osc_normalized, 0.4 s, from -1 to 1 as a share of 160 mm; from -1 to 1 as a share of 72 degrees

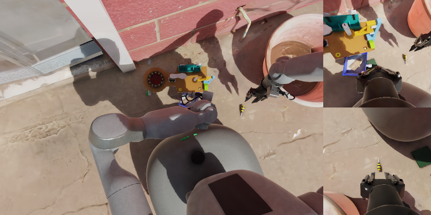R 249 -379 84, -29 16 -94, 50 87 -1, 37. L 305 -136 138, 7 -28 -96, -53 -83 20, 0. Camera 312 99 1142, 5 -2 -100, -32 -95 0

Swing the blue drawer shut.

[0.000, 0.000, 0.000, 0.000, 0.000, 0.000, 0.22, 0.028, 0.016, -0.335, 0.001, -0.003, -0.001, 1.00]
